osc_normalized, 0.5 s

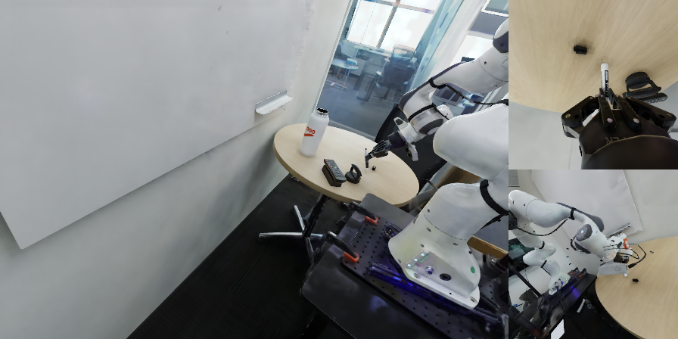R 510 280 83, -16 53 -83, -96 -28 1, 16. Camera -687 171 581, 72 43 -55, 60 -77 19

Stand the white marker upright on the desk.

[-0.028, 0.097, 0.069, 0.426, 0.108, -0.167, 1.00]
